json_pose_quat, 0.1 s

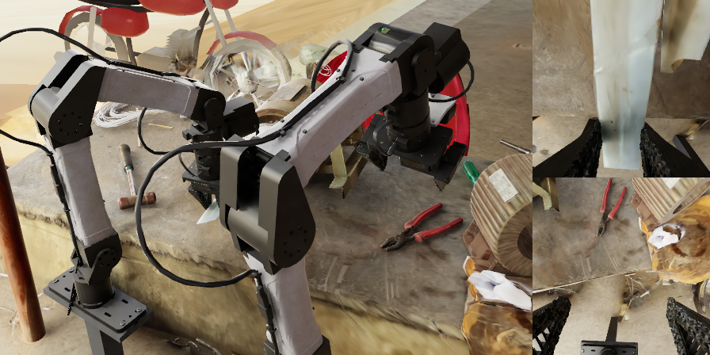R 274 -249 301, 45 2 -89, 1 -100 -2, 94. L 264 137 88, 11 3 -99, 22 -98 0, 35. Camera -459 -501 757, 69 49 -53, 58 -82 0
{"right": {"position": [0.274, -0.249, 0.301], "rotation": [0.011, -0.972, 0.000, -0.233], "gripper": 0.094}, "left": {"position": [0.264, 0.137, 0.088], "rotation": [0.007, -0.993, -0.109, -0.054], "gripper": 0.035}}

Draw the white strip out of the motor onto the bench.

{"left": {"position": [0.175, 0.133, 0.095], "rotation": [0.005, -0.992, -0.126, -0.022], "gripper": 0.031}}
